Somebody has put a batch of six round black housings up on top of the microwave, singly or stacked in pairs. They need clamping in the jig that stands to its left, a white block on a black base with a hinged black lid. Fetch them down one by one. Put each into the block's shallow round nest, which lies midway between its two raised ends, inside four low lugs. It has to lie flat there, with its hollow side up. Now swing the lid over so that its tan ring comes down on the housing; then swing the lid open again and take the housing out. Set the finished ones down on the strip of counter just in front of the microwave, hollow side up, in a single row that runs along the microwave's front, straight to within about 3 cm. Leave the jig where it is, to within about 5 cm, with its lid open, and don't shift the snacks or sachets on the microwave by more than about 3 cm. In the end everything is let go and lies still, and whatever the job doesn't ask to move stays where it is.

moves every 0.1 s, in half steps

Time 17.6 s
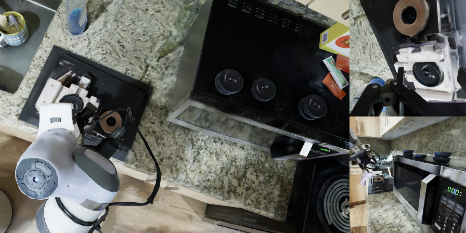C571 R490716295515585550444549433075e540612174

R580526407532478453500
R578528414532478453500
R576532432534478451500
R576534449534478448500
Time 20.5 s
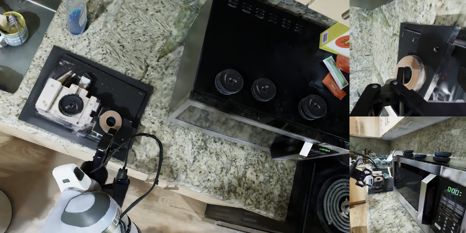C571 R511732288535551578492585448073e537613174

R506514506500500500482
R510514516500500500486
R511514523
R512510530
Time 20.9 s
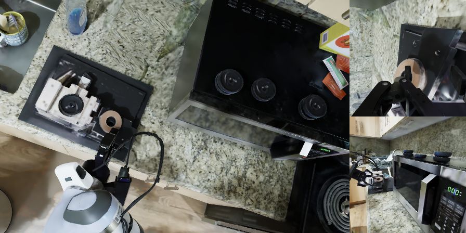C571 R512733290535551579493585448057e537614175

R511508534
R508490526493492490500
R507474516486484480500
R505446511481476466500
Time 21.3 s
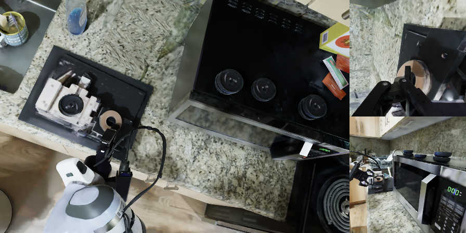C571 R513732292535551579500584446058e538614176

R507422507477470458500
R498398507473466451500
R489382505471464447500
R470382509466456436500
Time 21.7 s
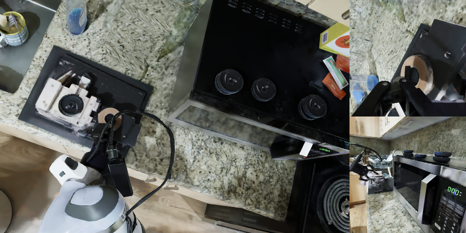C571 R511721293534551579531573439058e540611171

R453388512463450427500
R437412513458444418500
R426432513457442414500
R422454514454440411500
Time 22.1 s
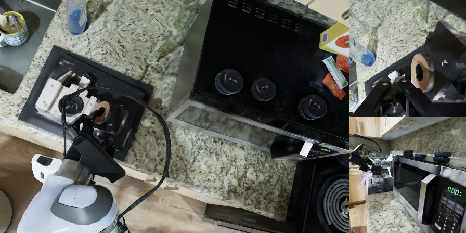C571 R502707296533553579573539443058e541609168

R419470514455440410500
R426488521454440408500
R436502528454438408500
R440512535452438410500
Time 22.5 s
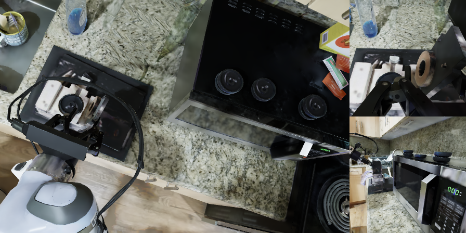C571 R492703298533553578594489468058e538611170

R443518538452438410500
R438522540454440411500
R434526538454438411500
R434536535458444418500
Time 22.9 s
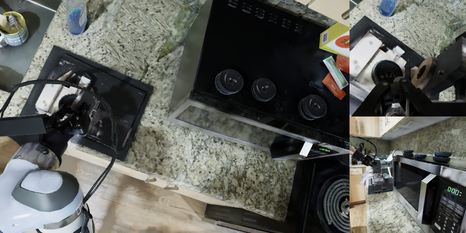C571 R485705304532554578582443505058e534615175

R438542531461448424500
R446548527466456436500
R451548522470462443500
R460546516474468453500
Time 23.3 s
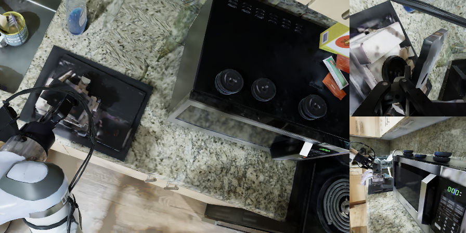C571 R478711307532555577555423532058e529620181

R469542513478474457500
R476538509481478463500
R481534509482480467500
R486530508485482470500
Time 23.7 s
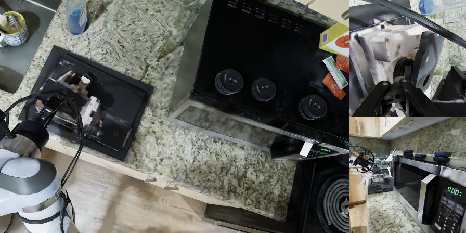C571 R474717308532556576537418544058e526623185

R487526507488484473500
R490522507489488477500
R491520505492490480500
R493516504495492486500
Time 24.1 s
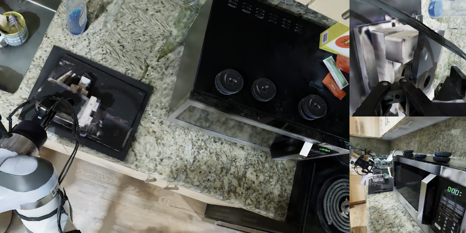C571 R473721309532557576527418550058e525625187

R494512503497496489500
R496508501497496491500
R494504500499498493500
R496502498499498493500
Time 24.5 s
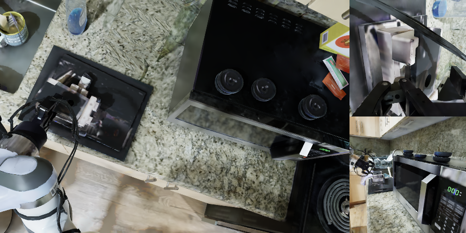C571 R473723309533557575525418551058e524626188

R496500498499498493500
R493500498500498494500
R493502498500498494500
R493502498
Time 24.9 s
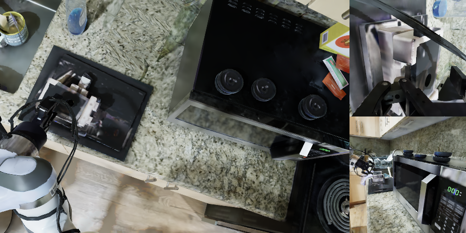C571 R473723308533557576525418551058e524626188

R493502498
R493502498
R493502498
R493502498
R497502500
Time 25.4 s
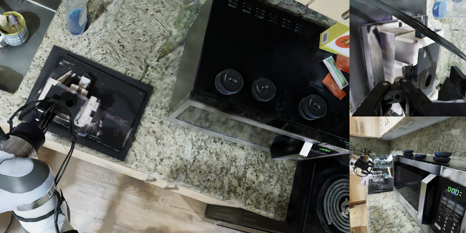C571 R472723308533556576523417551058e524626187

hold
hold
hold
hold
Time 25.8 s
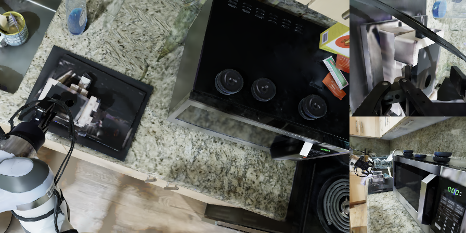C571 R472723308534555576522417551058e523627187

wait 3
R499502496
R497502494
R497502494
R497502494
R500502494
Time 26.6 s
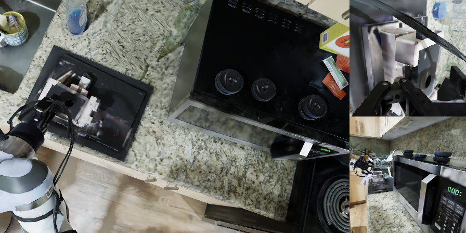C571 R471723308533555576522417551058e523627187

R502502496
R503502497
R503502497
R503502497
R503502497
hold
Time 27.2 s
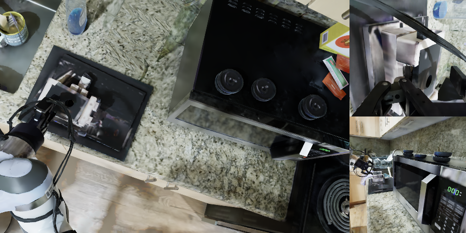C571 R471723308534556576522417551058e523627187

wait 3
R504500502
R506498506
R507498510
R508496514
R507492519
R505488523
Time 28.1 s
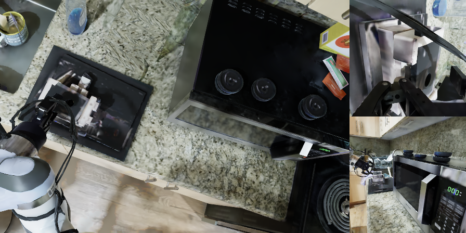C571 R473723309534556576523417551058e523627187

R505476523500500506500
R508464526503502509500
R518444519514520529500
R529426513524536551500
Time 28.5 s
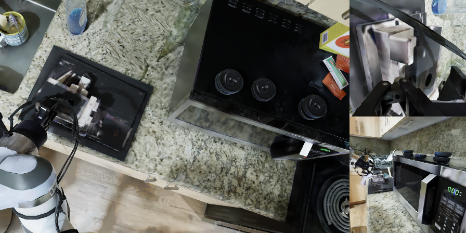C571 R473722309534558574532419548058e524626187

R545410501535550569500
R558404489539556579500
R568414473542562584500
R576428463543564589500
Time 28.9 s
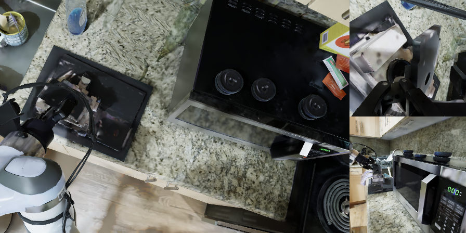C571 R479711308534557575572433518058e529620182

R575446456543566591500
R572462453545566593500
R565474452545566593500
R560480453546564592500
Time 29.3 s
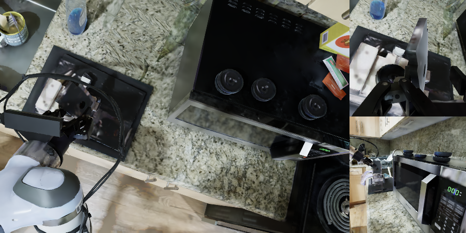C571 R489707302535557575593473477058e534614175

R566488462547564593500
R573494469549562592500
R583506474549562592500
R588516476549562592500
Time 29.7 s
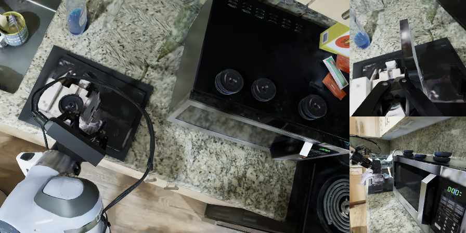C571 R499708298536555575580524445058e539611170

R584534478548560590500
R578548478548556587500
R560558479544548577500
R543564481538542569500
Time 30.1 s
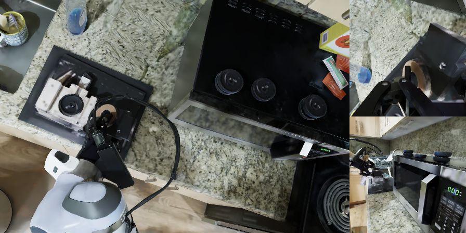C571 R512717294537554576542563435058e541610170

R523562486533534557500
R507558496529528550500
R496552501527526546500
R491546505527526546500
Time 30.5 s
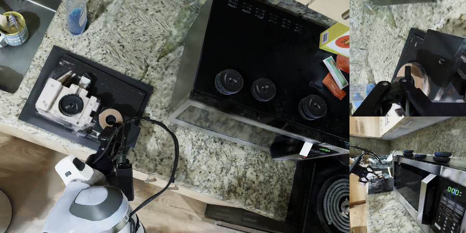C571 R515727291537554576511578439058e540611172

R487534501525520540500
R482524495522516532500
R476510484517508520500
R474502475513502510500
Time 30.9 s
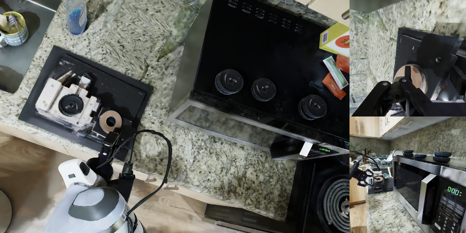C571 R514733289536554576493583444058e539613175

R467480465507500507500
R460464455504502510500
R450430459494510525500
R441404465485516539500
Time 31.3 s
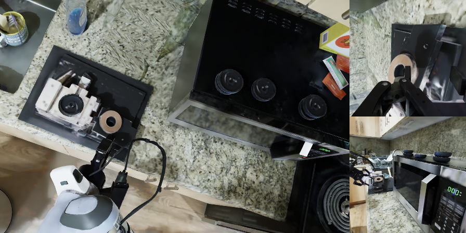C571 R508731283534559573483580443058e539611171

R431400497476520550500
R426406527470520556500
R422426558470520559500
R420446579469520560500
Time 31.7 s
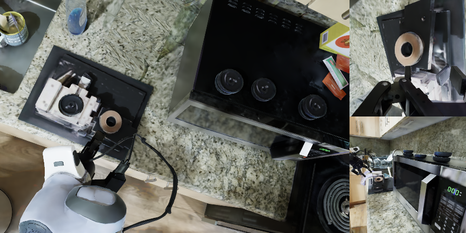C571 R498718284522579557452560436058e543609166

R419466592468520559500
R416482600468520559500
R420508607469518557500
R428530610471518553500
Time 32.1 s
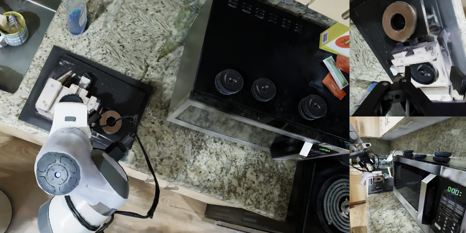C571 R488714295501591540429529436058e542612174

R443546605473516548500
R451550599476514542500
R460542580481510532500
R468530562485506525500
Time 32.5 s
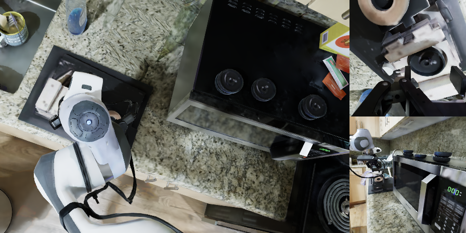C571 R483721307485594530419506441058e541620187

R475514540491502514500
R481502524494498508500
R484494512
R489492508
